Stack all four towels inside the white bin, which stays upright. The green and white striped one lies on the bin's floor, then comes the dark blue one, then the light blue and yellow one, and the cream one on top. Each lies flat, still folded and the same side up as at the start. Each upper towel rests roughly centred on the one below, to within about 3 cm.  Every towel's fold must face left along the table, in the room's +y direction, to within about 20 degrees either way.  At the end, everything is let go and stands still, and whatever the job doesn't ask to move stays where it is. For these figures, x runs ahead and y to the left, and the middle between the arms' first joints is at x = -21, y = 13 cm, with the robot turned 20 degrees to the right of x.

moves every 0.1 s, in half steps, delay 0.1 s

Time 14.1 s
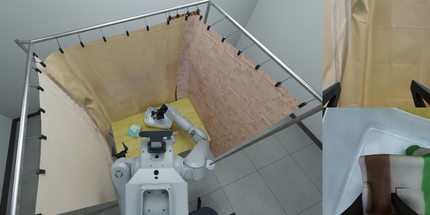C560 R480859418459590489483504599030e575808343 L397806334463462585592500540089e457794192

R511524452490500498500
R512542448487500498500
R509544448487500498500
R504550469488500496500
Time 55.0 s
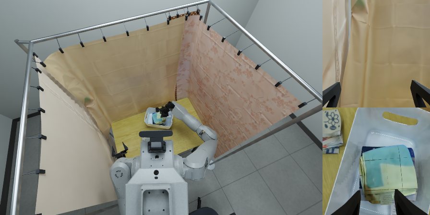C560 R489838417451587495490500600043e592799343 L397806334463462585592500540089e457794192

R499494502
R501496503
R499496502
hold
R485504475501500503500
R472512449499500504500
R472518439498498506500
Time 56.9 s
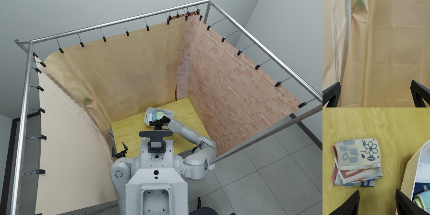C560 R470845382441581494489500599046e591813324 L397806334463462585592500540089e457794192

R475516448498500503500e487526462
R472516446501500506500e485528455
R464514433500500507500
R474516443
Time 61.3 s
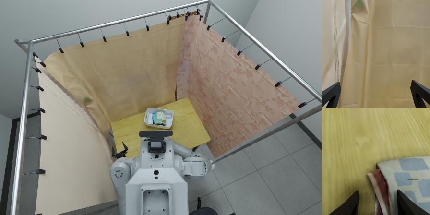C560 R452879350432573492488499599047e579829295 L397806334463462585592500540089e457794192

R505516493
R505514493
R505514493
R505514493
R505512493
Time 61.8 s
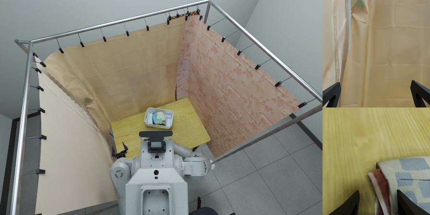C560 R451880350432573492488499599047e579829295 L397806334463462585592500540089e457794192

R505510493
R505508493
R503506495
R503506495
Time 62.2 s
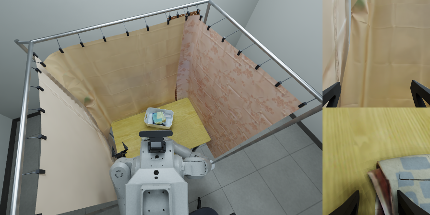C560 R452880350433574493488499599047e579829295 L397806334463462585592500540089e457794192

R502504497
R502504497
R502504497
R502504497
R502504497
R502504497
R502504497
R502504497
R502504497
R502504497
R502502504500500500495
R502502508500500500495
R502502508498498499492
R500500507498498499492
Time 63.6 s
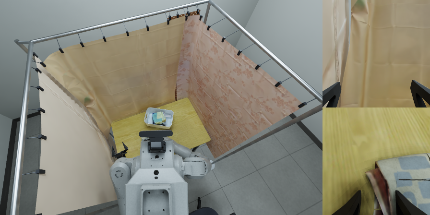C560 R452880350433574493488499599041e579829295 L397806334463462585592500540089e457794192

R501498506500500500492
R502496501500500500492
R500470510500500500492
R499442519500500500492
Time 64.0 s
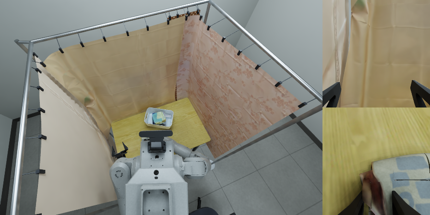C560 R452880351433574492488500599033e579829296 L397806334463462585592500540089e457794192

R495404535502500504495
R487376550505500506495
R487356561507498507506
R491356562507496507500
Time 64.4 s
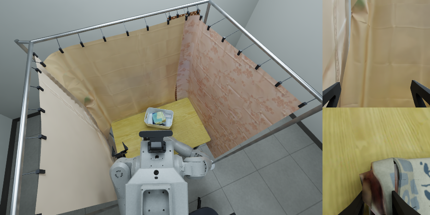C560 R453868353436576489488504599033e580827301 L397806334463462585592500540089e457794192

R502360564506496509500
R512368567507498507500
R523372569507498505500e508474559
R525372566507496505500e509472560
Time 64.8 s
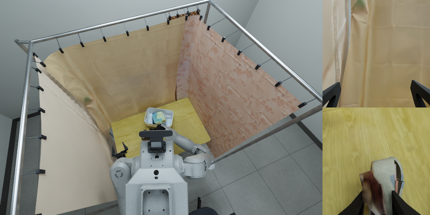C560 R456847363436576488486504599033e581823312 L397806334463462585592500540089e457794192

R524374568507498507500
R523374565508496506500
R526374564508496506500
R527372567508496506500
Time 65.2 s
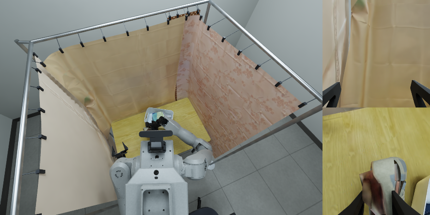C560 R462827375436576487485504599033e583818323 L397806334463462585592500540089e457794192

R515412542508498506500
R500454517507498505500
R492480497504498505500
R491484489502496504500
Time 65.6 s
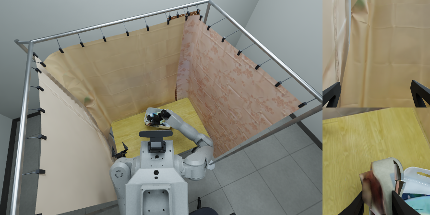C560 R466815383435575490486501599033e585812331 L397806334463462585592500540089e457794192

R492478497504496505500
R493476500504496505500
R496482499
R497486501
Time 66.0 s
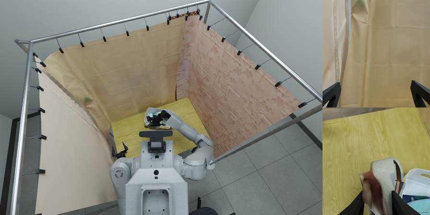C560 R465815382435575488484502599033e585812331 L397806334463462585592500540089e457794192

R497492501
R497496501
hold
hold
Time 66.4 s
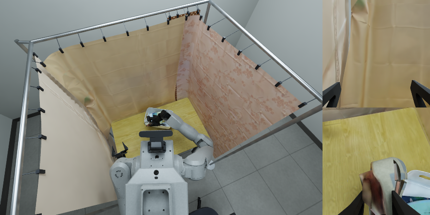C560 R465814382434574488484501599033e585812331 L397806334463462585592500540089e457794192

hold
hold
hold
hold
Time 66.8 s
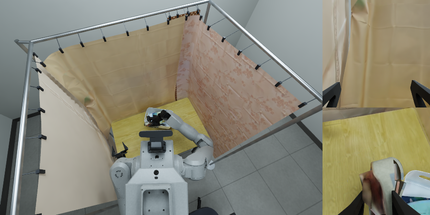C560 R465814382434574488484501599033e585812331 L397806334463462585592500540089e457794192

hold
hold
hold
hold
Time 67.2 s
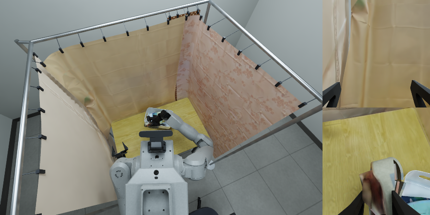C560 R465814382434574488484501599033e585812331 L397806334463462585592500540089e457794192

hold
hold
hold
hold
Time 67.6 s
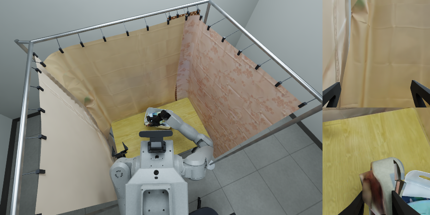C560 R465814382434574488484501599033e585812331 L397806334463462585592500540089e457794192

hold
hold
R512500528
R523502558500504500500
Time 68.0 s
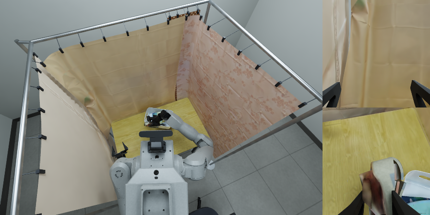C560 R465814382434574488483501599033e585812331 L397806334463462585592500540089e457794192

R527502567501506498500
R526504564
R524506563500504500500
R527508570
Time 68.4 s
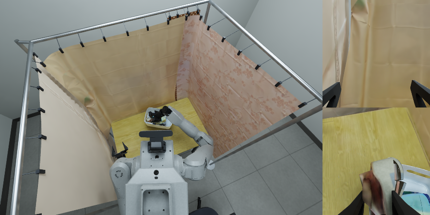C560 R469814394434574489485500599033e585810335 L397806334463462585592500540089e457794192

R520506553
R515508549
R512512557500502500500
R516516572
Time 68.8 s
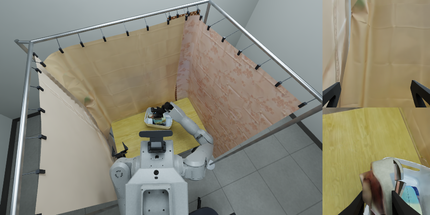C560 R473815405433574491486500599033e584807338 L397806334463462585592500540089e457794192

R512512550
R509514550
R506520558
R506526572
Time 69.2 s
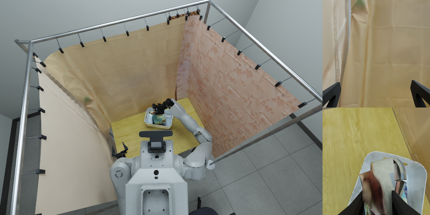C560 R475818417433574492488500599033e582805342 L397806334463462585592500540089e457794192

R503518548
R501520544
R502526553
R504532568
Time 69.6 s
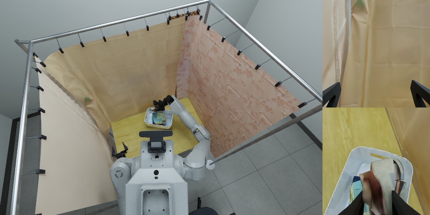C560 R477822428433574492488500599033e577803347 L397806334463462585592500540089e457794192

R503520548
R502524494
R503536451
R506552431
